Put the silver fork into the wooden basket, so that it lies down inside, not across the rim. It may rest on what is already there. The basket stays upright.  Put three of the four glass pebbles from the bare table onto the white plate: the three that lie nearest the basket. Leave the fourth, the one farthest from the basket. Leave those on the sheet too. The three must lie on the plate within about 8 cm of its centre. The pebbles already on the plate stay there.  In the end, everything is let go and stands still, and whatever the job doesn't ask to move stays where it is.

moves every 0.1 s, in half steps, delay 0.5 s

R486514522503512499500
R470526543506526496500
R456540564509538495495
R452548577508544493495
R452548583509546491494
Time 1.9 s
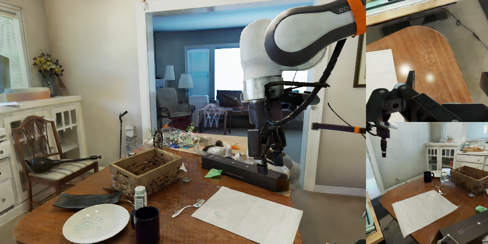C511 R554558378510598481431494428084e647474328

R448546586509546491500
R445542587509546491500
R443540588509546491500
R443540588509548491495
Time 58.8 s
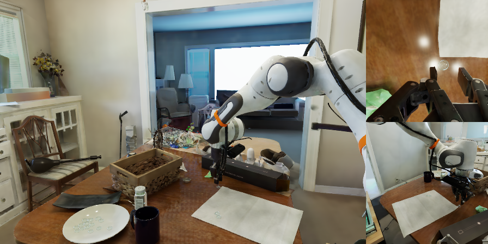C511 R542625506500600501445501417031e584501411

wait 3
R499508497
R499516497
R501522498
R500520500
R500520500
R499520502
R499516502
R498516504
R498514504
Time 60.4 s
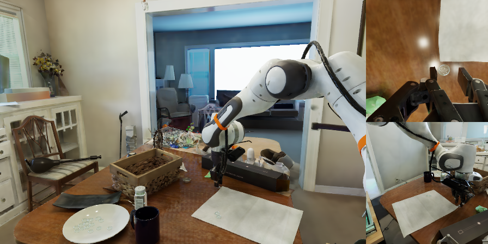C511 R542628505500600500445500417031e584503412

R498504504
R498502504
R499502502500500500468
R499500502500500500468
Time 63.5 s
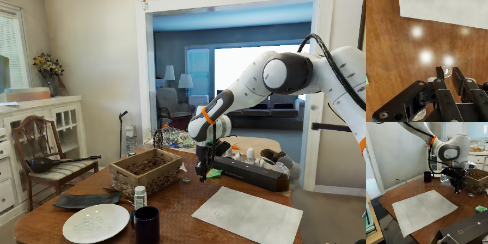C511 R523619499497600503452501412015e579499406

R445458427500498496490
R447458428500496496490
R448458431500496496490
R447458432500496496490
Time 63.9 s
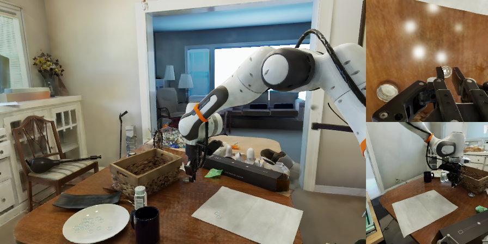C511 R509615490495600502456500410015e575496402

R445458436501496494490
R446458439501496494490
R443458442501496494490
R440458443502496495490
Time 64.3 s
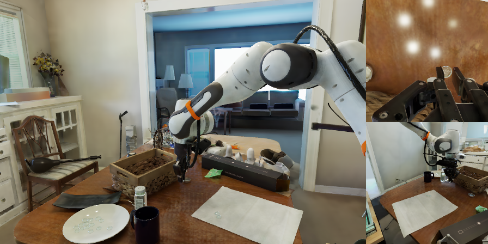C511 R497611481493600502460500408015e572495398

R441458445502496495490
R440460447502496495490
R438462448502496495490
R437466450502496495490
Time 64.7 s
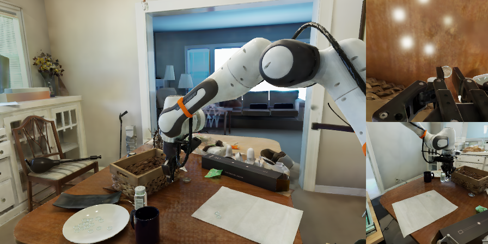C511 R486606473493600502464499407015e569494395

R434472451502496495490
R432478452502498495490
R428484455502498495490
R426492456502498495490
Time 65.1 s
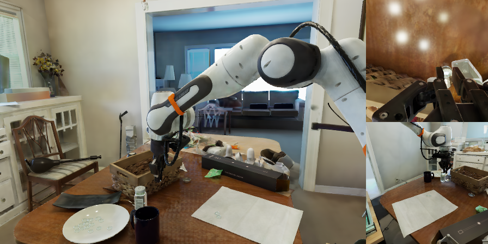C511 R474602464492600503469500405015e566494392

R426500456502496496490
R425504457503496497490
R429522462503496497490
R432538465504498495490
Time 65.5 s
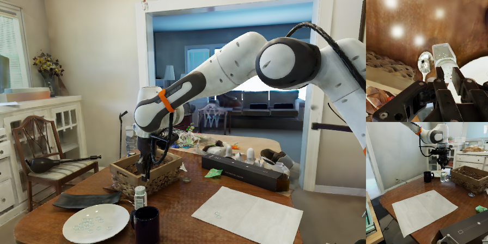C511 R463597456491600503473500404015e562495389

R436550467504498495490
R442564472504498495490
R446572478503498497490
R456566487503498497490
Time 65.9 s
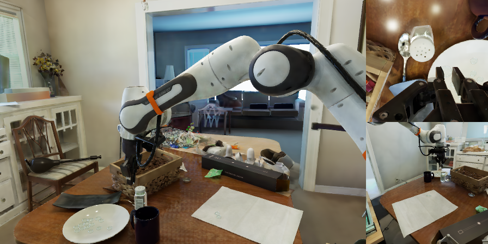C511 R452596448490599503477500403015e558498387

R459562493
R462558496504500500490
R471538502
R475534502506502501490
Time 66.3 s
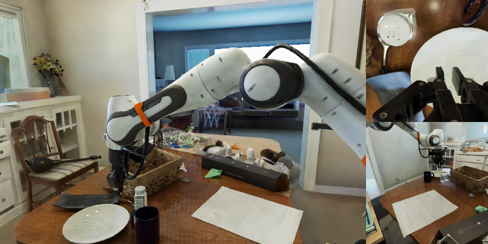C511 R441604440490599503482501402015e551507386

R479530504506502501490
R482522505
R485522504
R488522508504502500490
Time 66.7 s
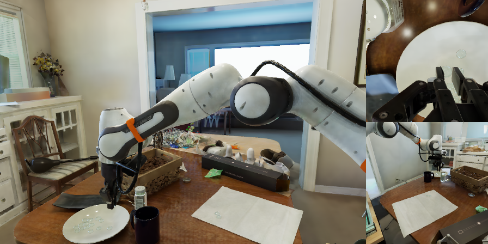C511 R436614437491600502485501401015e546515386

R490518508
R491518509
R491516509
R494512508
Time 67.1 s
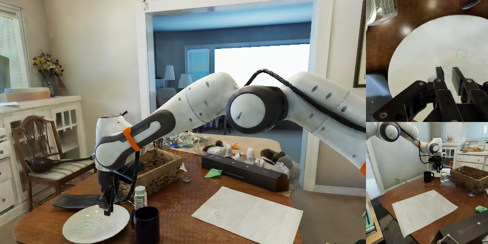C511 R434620436491600503486502401015e544520386

R494510508
R496510509
R496508509
R498506510
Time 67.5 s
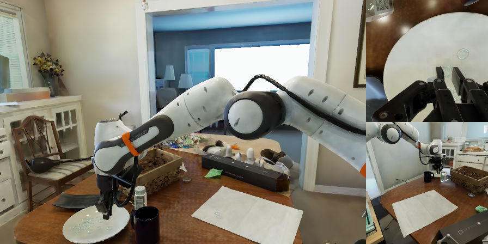C511 R433623435491600503487501401015e543522386

R498504510504504500490
R498502510504504500490
R498500510504504500517
R498498510504504500517
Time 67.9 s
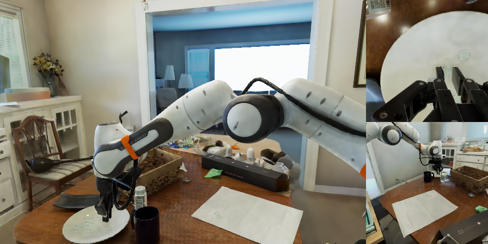C511 R432625435491600503487501401015e543524386

R498498510504504500517
R499498508504504500509
R499498506
hold
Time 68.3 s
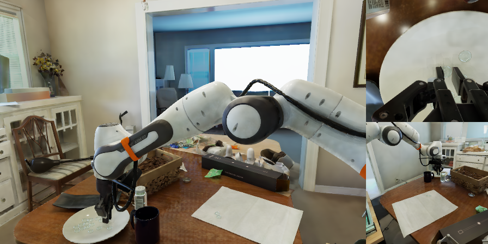C511 R432626435490600503487501401015e543525386

hold
hold
hold
hold
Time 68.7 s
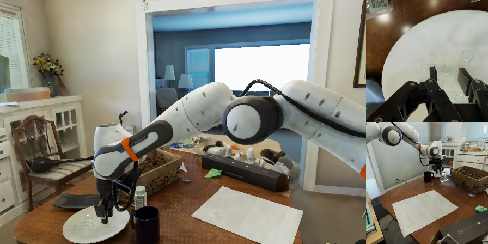C511 R432626436491599504486503401032e543525386

hold
hold
hold
hold
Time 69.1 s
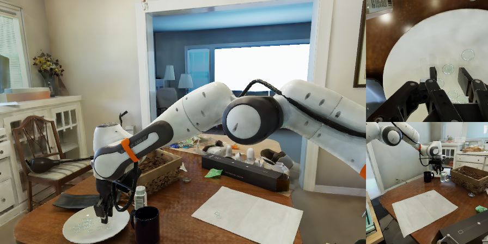C511 R432626436491599505485504401032e542525386

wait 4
R505456498500498500518
R509412495500498500518
R519374491500498500524
R535348485499498497516
R544382480498498495507
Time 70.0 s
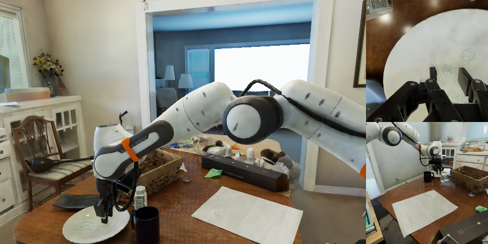C511 R432626436490599505485503401032e543525386

R547426479497498492500
R545470478497500492500
R538498480495500491500
R533504484496500494500
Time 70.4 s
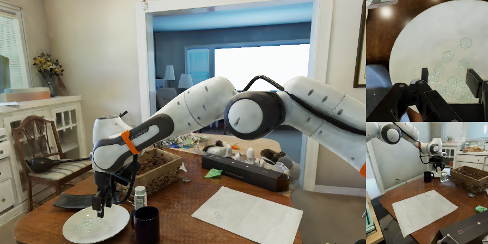C511 R430616437487599506485504401056e544521386

R528500486496500494500
R525494489
R518490490
R512492492
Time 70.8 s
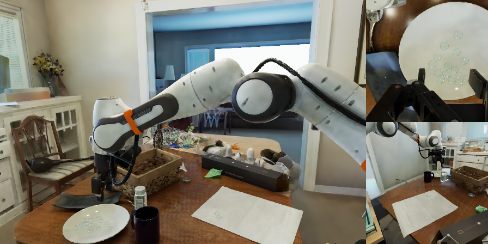C511 R431604437488599507485505401060e547513385

R507498494
hold
R499506502
R498504504
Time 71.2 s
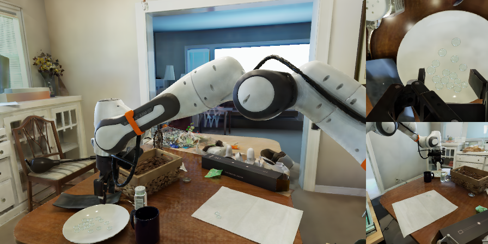C511 R434605436490599506485504401060e547511385

R496502505
R494502504
R495502502
R493502501
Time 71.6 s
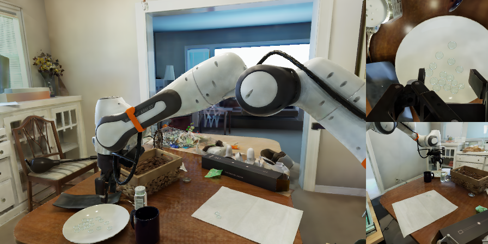C511 R436604434491599505485503401060e548509384

R493502501
R493502501
R493502501
R493502501
R493502501
R493502501
R496502500
R497502501
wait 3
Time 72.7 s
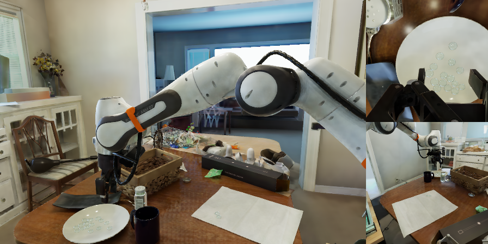C511 R436604435491599505485503401060e548509384

hold
hold
hold
hold
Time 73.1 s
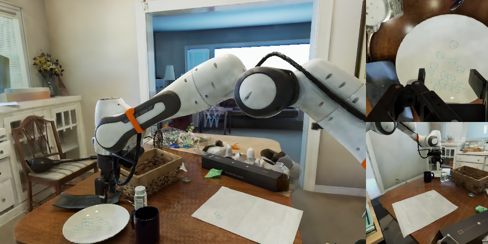C511 R435604435490599505485503401060e548510384

done
